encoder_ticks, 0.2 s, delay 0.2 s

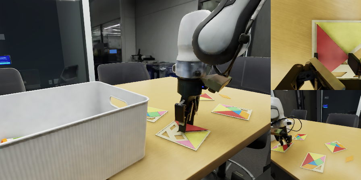R joints -19 -2 43 -155 2 154 -1, 377 163 17, 0 1 -100, -38 93 1, 59. Camera 26 535 273, 86 -45 -26, -47 -88 -2
1833,2025,2532,287,2073,3805,2040,59

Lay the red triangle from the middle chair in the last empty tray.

1835,2021,2527,286,2067,3804,2048,18
